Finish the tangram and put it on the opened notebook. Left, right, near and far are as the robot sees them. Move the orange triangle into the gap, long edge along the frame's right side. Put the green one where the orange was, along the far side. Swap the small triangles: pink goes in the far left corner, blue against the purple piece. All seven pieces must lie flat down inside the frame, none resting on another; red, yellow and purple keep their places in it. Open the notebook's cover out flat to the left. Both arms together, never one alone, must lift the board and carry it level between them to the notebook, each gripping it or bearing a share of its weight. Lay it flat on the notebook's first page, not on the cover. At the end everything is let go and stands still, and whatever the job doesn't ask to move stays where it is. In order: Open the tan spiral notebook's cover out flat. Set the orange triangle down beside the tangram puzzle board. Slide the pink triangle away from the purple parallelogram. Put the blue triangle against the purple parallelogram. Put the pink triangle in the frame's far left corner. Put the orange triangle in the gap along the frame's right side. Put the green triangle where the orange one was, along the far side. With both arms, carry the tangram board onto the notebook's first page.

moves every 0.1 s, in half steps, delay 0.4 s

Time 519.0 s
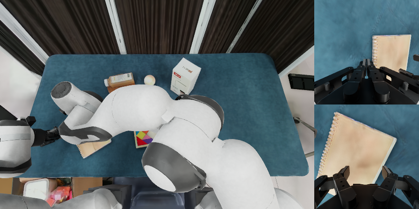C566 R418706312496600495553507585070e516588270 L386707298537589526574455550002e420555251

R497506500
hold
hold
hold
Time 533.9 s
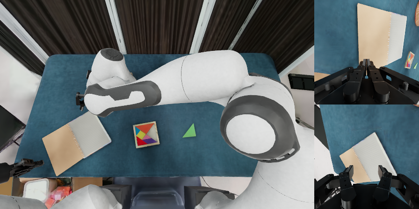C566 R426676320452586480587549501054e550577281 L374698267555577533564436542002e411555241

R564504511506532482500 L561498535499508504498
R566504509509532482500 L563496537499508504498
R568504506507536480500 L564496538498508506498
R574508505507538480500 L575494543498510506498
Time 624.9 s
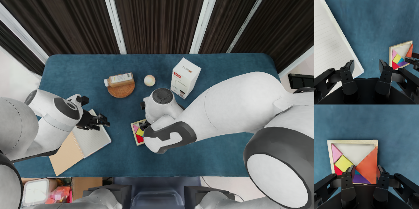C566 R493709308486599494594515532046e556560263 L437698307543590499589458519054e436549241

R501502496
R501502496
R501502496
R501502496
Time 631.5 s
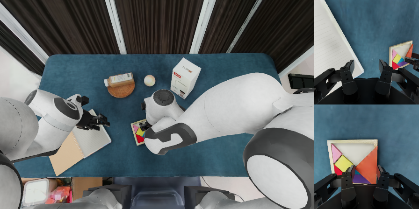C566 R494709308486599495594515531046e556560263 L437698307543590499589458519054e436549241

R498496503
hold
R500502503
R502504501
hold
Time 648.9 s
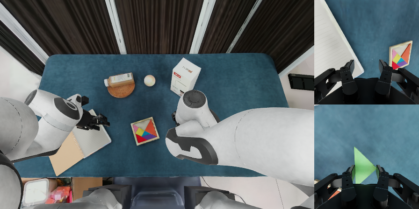C566 R529700306503600499567498425045e557550239 L437698307543590499589458519054e436549241

R398520526487524498490
R398520526487526498490
R407520528490524497490
R406520530490524497490
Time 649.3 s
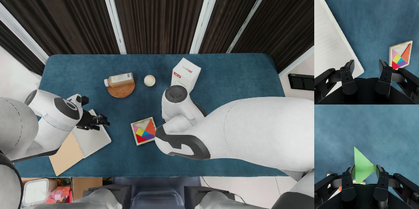C566 R516699307503600496558495419045e557551244 L437698307543590499589458519054e436549241

R406520530489524494490
R411520529489524494490
R434520525491518496490
R448532526492516497490
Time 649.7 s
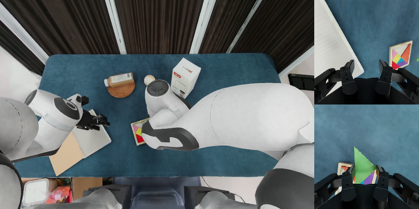C566 R502699309503600493549492413045e555554252 L437698307543590499589458519054e436549241

R462542524494514495490
R467546521494514495490
R468546519492514494490
R470542517495512494490
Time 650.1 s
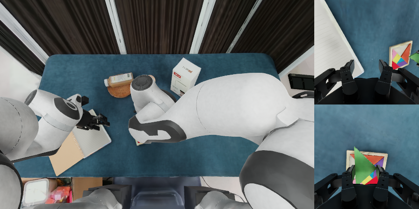C566 R490699311503599489541489410045e552558258 L437698307543590499589458519054e436549241

R474536518495510494490
R477534518496510495490
R482528517496508495490
R487528518496506495490
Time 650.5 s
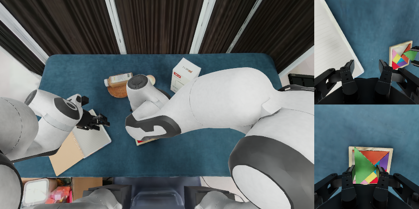C566 R486703312503599487537487408045e550561263 L437698307543590499589458519054e436549241

R491530516498506496490
R494528515499506494490
R494528515499504494490
R492524514498504496490
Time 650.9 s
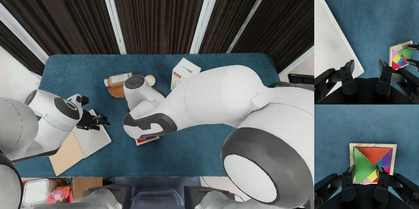C566 R484705312503599486535485407045e549563266 L437698307543590499589458519054e436549241

R491522516
R491520516
R492518514
R492518514
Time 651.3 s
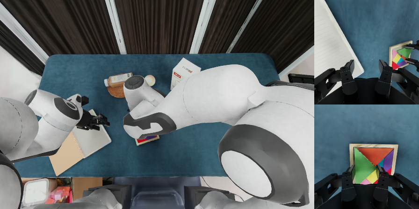C566 R484707312504599485534485407045e548564267 L437698307543590499589458519054e436549241

R492518514
R493516512
R494514508
R496508505
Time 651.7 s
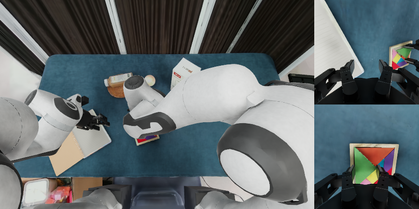C566 R484707313504599485534485407045e548565268 L437698307543590499589458519054e436549241

hold
hold
hold
R502500497
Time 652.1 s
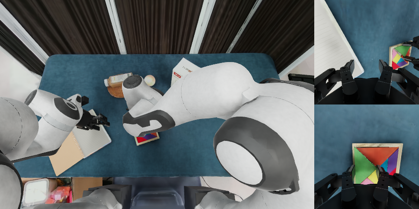C566 R483709314505599484532484407045e548567270 L437698307543590499589458519054e436549241

R502500497502500501514
R502500497502500501511
R502500497502500501511
R502500497
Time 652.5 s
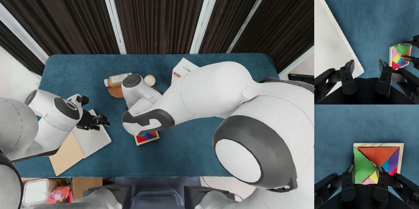C566 R482709315505599484532483407045e548568271 L437698307543590499589458519054e436549241

R501498498
R501496498
R501496498
R503494500
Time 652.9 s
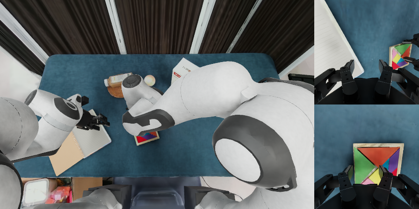C566 R483710315505599484532483407056e548568271 L437698307543590499589458519054e436549241

R503494500
R503492500
R501492498
R501492498501500498472
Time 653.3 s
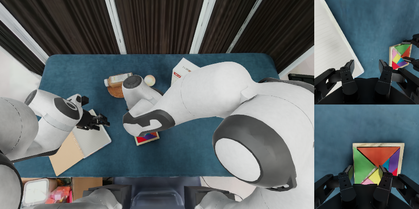C566 R482710314504599484532484407056e548568271 L437698307543590499589458519054e436549241

R501494498501500498472
R503494500501500498474
R504498495498500499489
R504500495
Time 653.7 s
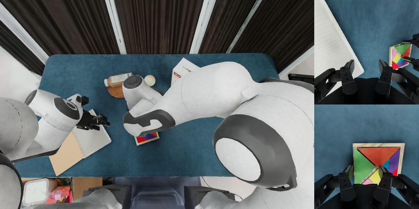C566 R482710314504599485532484407055e548568271 L437698307543590499589458519054e436549241

hold
hold
hold
hold
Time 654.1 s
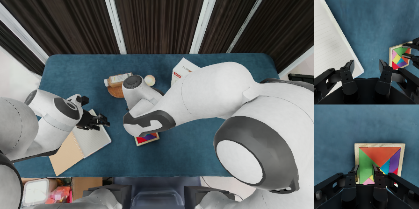C566 R483709314504599485532485407028e548567270 L437698307543590499589458519054e436549241

hold
hold
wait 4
R498488499 L517502498503498500500
R500478500 L535504496503496500500
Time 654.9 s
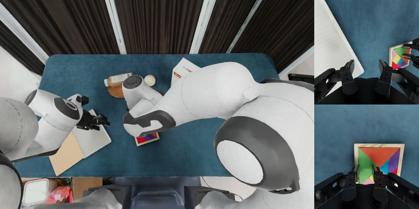C566 R483709314505599485532484407028e548567270 L437698307543590499589458519054e436549241

R500470500 L552506494506492499500
R499466502 L564508491507492500500
R504466501506472509526 L566510489508492503500
R510468497510446517526 L564508488508492503500
R519476492514426525524 L561508488508492503500
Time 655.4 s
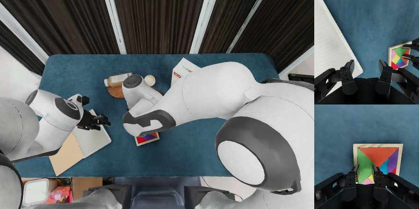C566 R483708314505599484531483407028e548566270 L439698307544590499588457519054e436549240

R524482491517418530512 L558508489508492503500
R530490490519416534500 L556508489508492503500
R531494488519416534500 L554510488509492504500
R530496487520416537500 L554510488509494504500
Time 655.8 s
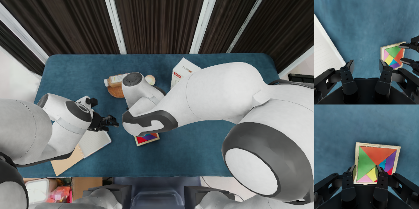C566 R483704314503599486545486412048e550564267 L449699306545589502587456522054e438549239

R527496487520416537500 L552510487509494504500
R526496489520416540500 L552510487509494504500
R522496491520418540500 L552510487509494504500
R516500492519418542500 L551514485509494504500
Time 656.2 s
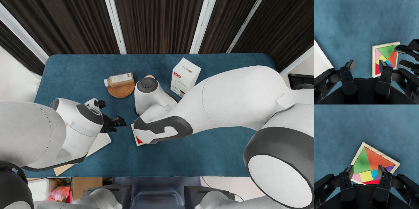C566 R487702312491599492578502438054e557560264 L458699306545589506586455525054e441549239

R506504492517418545500 L550518483506496505500
R496514492514416548500 L546528479505498506500
R490522493512418554500 L539540477502498507500
R478526496508442546500 L522550481500500507500
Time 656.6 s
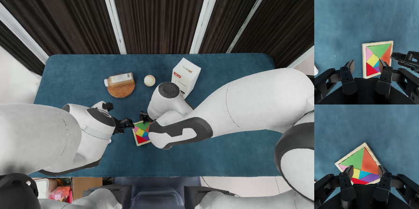C566 R494702310479598494595519477054e568560263 L468700305545588511584453527054e444549238

R470528500504466535500 L508556486498500509500
R465518504502484524500 L496550495497500508500
R467510511504492515500 L494540501500500507500
R474504515506494512500 L495532504500500507500
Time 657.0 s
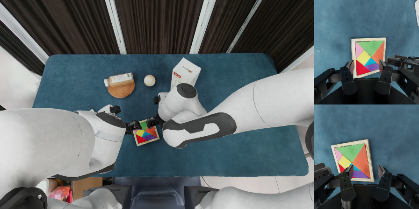C566 R499704308468594488592534518054e583565267 L476700303546587516583452527054e447549238

R478504519507494508500 L494526505500500507500
R480504517507494508500 L495524504500500507500
R480504517507496508500 L493524502498500506500
R483506512504496508500 L497522500
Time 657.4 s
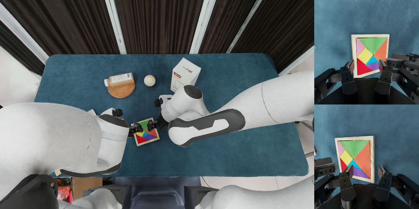C566 R498706306460590484587543524054e592572272 L477704301546588515583452527054e448550242

R487506508501498506500 L498518499
R492506504 L500512500
R496502502 L502504501
hold
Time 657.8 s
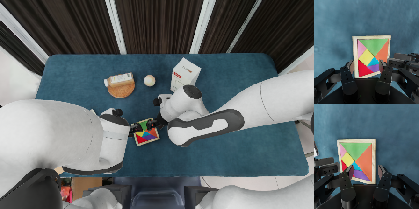C566 R496706308459590486586543527054e591572273 L476705302544588516584453527054e449550244

L500494500
R503498500 L500492500
R504498501 L498494499
R504498501 L498494499
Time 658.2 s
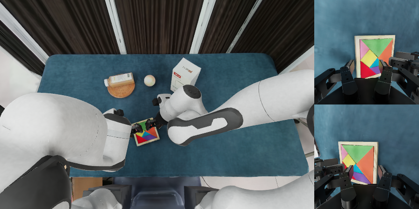C566 R495707308457589485585546528054e592574275 L476708302543589514585455528054e450551247

R504498501 L498494499
R504498501 L498494499
R504498501 L498494499
R504498501 L498494499
R504498501 L498494499
R504498501 L498494499
R504498501 L500494497
R504498501 L498496496
R503498500 L499498494
R503498500 L499500494
R503498500
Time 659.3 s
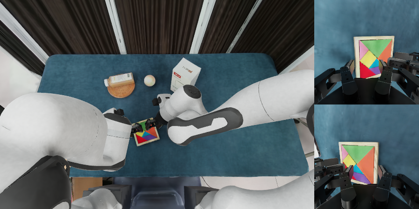C566 R495707308456589485584546528054e592575275 L476707302543589515585455527054e450551247

R504498498
hold
R501498496
R499498494
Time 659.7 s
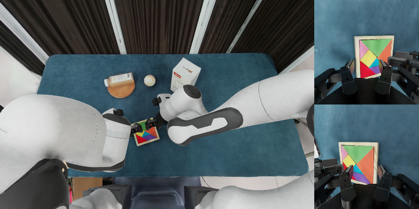C566 R495707309457589485585546528054e592575275 L476707302543589515585455527054e450551246

R499500494
R502500494
R501500496
hold
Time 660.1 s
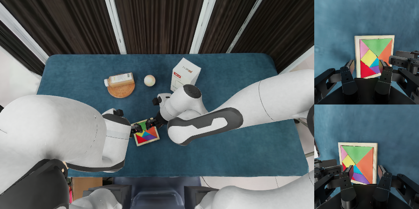C566 R495707309457589486585545528054e592574274 L476707301543589515585455527054e450551246

hold
hold
hold
R501504498 L502504501
R504508498 L500508500
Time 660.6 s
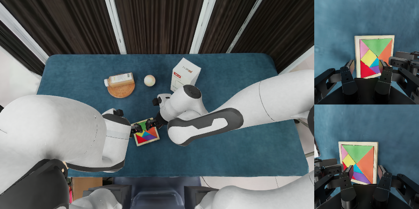C566 R495707308457589485585545528054e592574274 L476707301543589515585455527054e450551246

R504510498 L500512500
R503512500 L500514500
R503514500 L500516500
R502514501 L500518500
R500514503 L497518500
R498512503 L497520500
R498512503 L497520500
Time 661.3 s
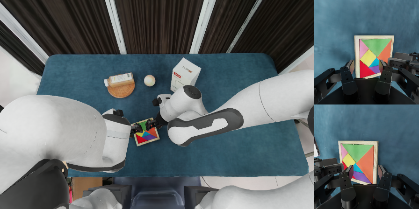C566 R495707308457589485585545528054e592574274 L476707301543589515584454529054e450551246

R496510502 L497520500
R496510502 L497520500
R495508504 L497520500
R495506504 L499518502
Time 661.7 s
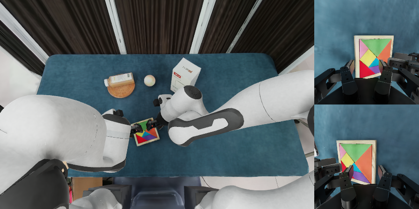C566 R496707308457589485585545527054e592574274 L476707301544589516584454528054e450551246

R495504504 L499514504
R496502505 L501508508
R496500505 L501502508
R500500500 L500500500
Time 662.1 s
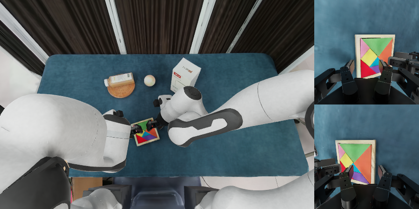C566 R496708308458589485585545527054e591575275 L476708301543589515584454528054e450551247

hold
hold
hold
hold
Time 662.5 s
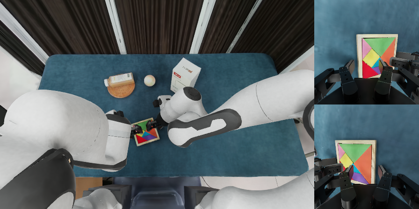C566 R496709308458589486585545528054e591575275 L476709301543589514585455528054e450552249

R497500500499500502493 L502498504500500500493
R496500502499500502493 L501496508502500501493
R496500502499500502488 L501496508502500501487
R496500502499500502494 L502498507500500500494
R496500502499500502489 L502498507500500500488
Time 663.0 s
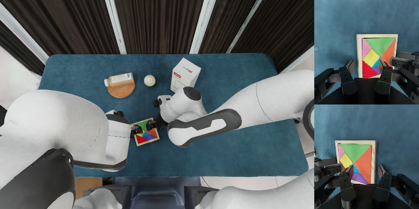C566 R496709308458589486585545528054e591575275 L476709301543589514585454528054e450552249

R496502502499500502494 L502498504500500500494
R494502501499500502488 L503498502500500500488
R486500495499500502493 L510496503500502500494
R482500494499500502494 L516496505500502500494
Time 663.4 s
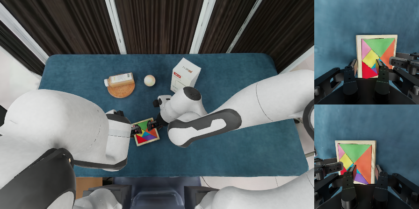C566 R496709308458589486585545528041e591575275 L476709301543589515585454527041e450552249

R472498487 L527496507
R472498487 L527494507
R472498487 L527494507
R472498487 L527494507
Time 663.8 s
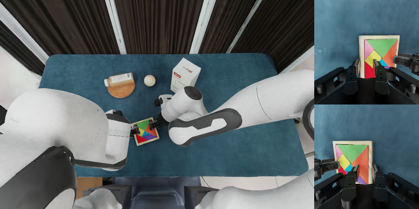C566 R497709309458590486585544528029e591575275 L474710301542590515585456528029e450552250

R474498488 L527494507
R474498488 L527494507
R474498488 L527494507
R472498487 L527494507
R474498488 L527494507
R472492487 L527490507
R472486487 L527484507
R472480487 L527474507
R474472488 L527464507
R474460488 L527452507
R477452488 L530440507
R464452488499498502500 L518432503502500494500
R449454485497496500500 L504430498503498492500
R432462482497494500500 L486434495503496492500
R420466480496492499500 L475440494504494491500
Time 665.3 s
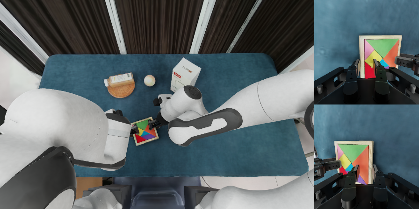C566 R496707309457589486585545528029e591574275 L473709302540591514586458528029e450552249

R412472482496492499500 L468446493504494491500
R407476481496492499500 L463452493504494491500
R403478483494492501500 L458454493503492490500
R400480483493492500500 L458456493503492490500
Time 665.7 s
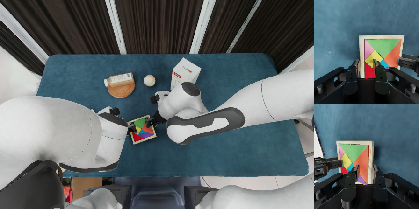C566 R492703310457589487584545530029e592573274 L469706302539591514586459530029e448550244

R399484485493490500500 L455456494503492490500
R398488484492490501500 L452458494503492492500
R395492484492490501500 L450460493503492492500
R392494484490492503500 L448462493503490492500
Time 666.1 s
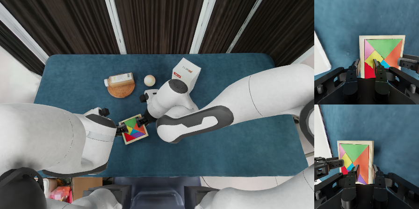C566 R481700310458590486583544534029e585573276 L459704302538591516585458533029e444549240

R392498484489492504500 L448466493503490492500
R389498485489490504500 L446468492503490492500
R389502485489490504500 L446472492503490492500
R389502485489490504500 L445474494503492492500
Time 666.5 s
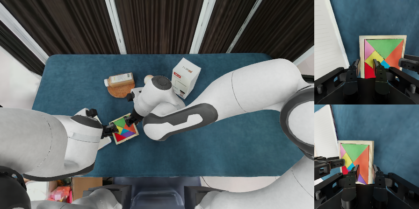C566 R469697311460590485582542539029e577574279 L448702301538591518583458537029e440548237

R391504486490492503500 L446476495503492492500
R392506487490492503500 L447480498503494492500
R394506488490492503500 L449484502505494494500
R396506490490492503500 L449488505505496494500
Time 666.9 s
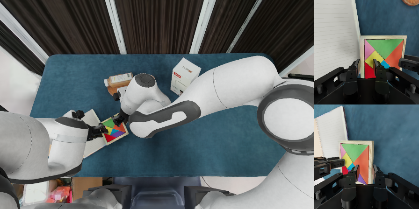C566 R456697311461590482579543543029e568578283 L435702300537591520580458542029e437548236

R396506490492492504500 L452494504503496492500
R401506489492494504500 L456500505500498493500
R420502488492494504500 L475500507499500494500
R430500488492496504500 L482502507498500493500
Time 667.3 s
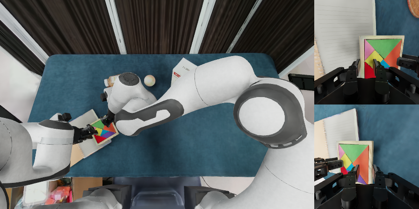C566 R443699311463590480577543547029e559583287 L423702298536590524578457546029e434548235

R437498488492496504500 L490502507498502493500
R440494487494496505500 L492500507499502492500
R444492485495496504500 L497498508500502493500
R448492486495494504500 L501496506500502493500
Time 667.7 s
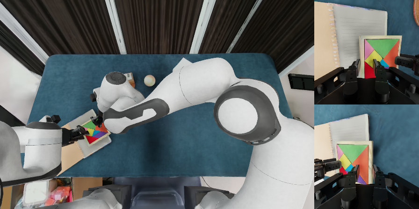C566 R433701311463590478576543549029e552588289 L413703298534590526576457549029e431549237

R451490486495494504500 L505496506500504493500
R452490487495494504500 L507494508500504493500
R452490487496496505500 L507494508500504493500
R452490487496494505500 L505494506500502493500
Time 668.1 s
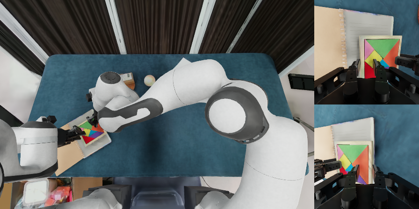C566 R428702311464590477575543549029e548591290 L409704298534590527575457551029e430550240

R456488485496494505500 L508494506500502493500
R462488484496496505500 L515492506499504492500
R468486486496496505500 L520490507500504493500
R471486486496496505500 L524490508500506493500
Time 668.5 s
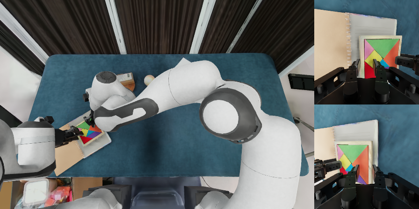C566 R425703311464590476575543550029e545593290 L406705298534590527574457551029e429550242

R474484485496496505500 L526490509500504493500
R474484485496496505500 L526490509500504493500
R474484485496496505500 L527490507500504493500
R475486484496496505500 L525490506500504493500
